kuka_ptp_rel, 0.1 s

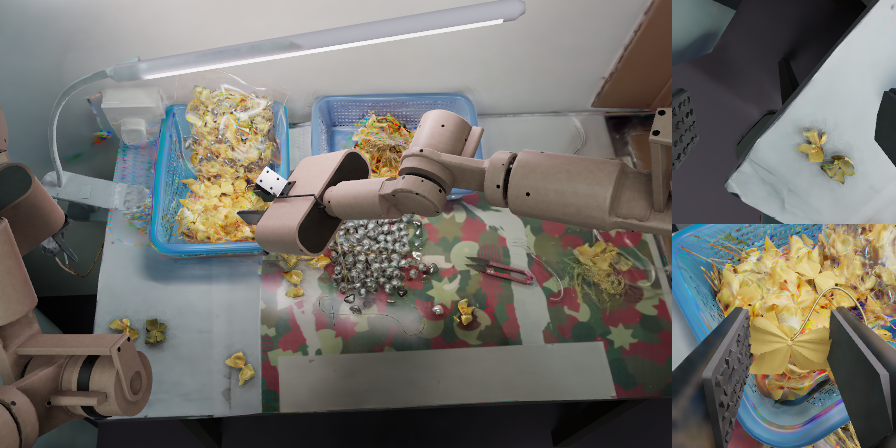R joints -7 105 -25 -49 93 22 8, 538 124 124, 36 62 -69, 87 -49 1, 34. L joints -127 -107 84 -105 24 137 -29, 433 409 131, 4 -2 -100, 66 -75 4, 82. Camera 59 12 958, 47 0 -88, -1 -100 0

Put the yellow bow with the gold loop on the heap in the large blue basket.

R: PTP_REL {A1 -3.94, A2 1.07, A3 4.83, A4 4.77, A5 -0.11, A6 0.38, A7 -7.33}
R: GRIP(28.9)
